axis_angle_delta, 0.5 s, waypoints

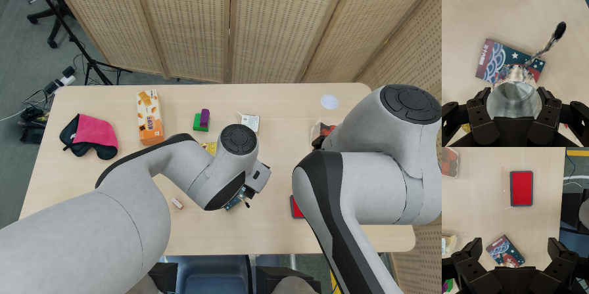R 324 -244 305, -2 -2 -100, -100 -3 2, 85. L 345 -46 147, 0 -1 -100, -86 51 -1, 61. Camera 163 -15 879, 37 1 -93, 3 -100 0

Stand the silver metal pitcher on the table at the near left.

right position: 0.0 9.7 -3.4; rotation: 0.10 0.29 0.95 31.8; gripper: 6.0
left position: -1.6 20.6 2.0; rotation: 0.57 -0.73 -0.37 0.4; gripper: 2.1
